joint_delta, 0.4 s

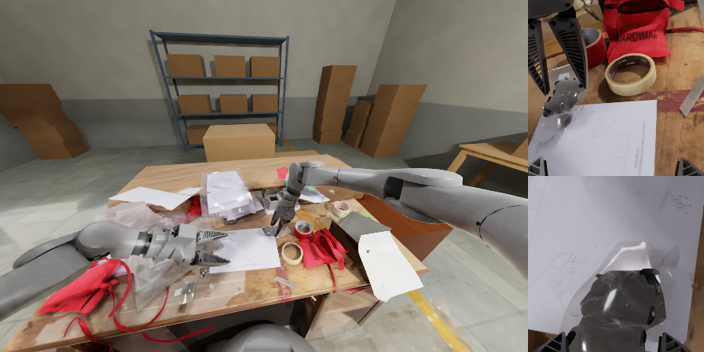R joints 23 -31 -91 -79 11 -26 64, 551 -37 63, -2 26 -96, 96 28 5, 58. L joints 93 62 -25 -126 -22 7 -51, 386 162 164, 34 -72 -60, -94 -23 -25, 87. Base. Camera 48 22 679, 85 0 -52, 0 -100 0

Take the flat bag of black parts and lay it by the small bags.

R501499503500500498503495 L500500500500500500500502 B500500500
